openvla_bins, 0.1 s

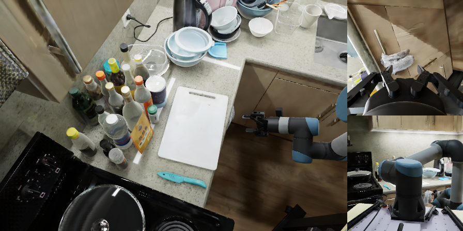R 363 41 1111, -80 -2 60, 35 80 49, 75. Camera 901, -1 -47 -88

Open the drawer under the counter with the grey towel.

125 110 135 143 124 122 224
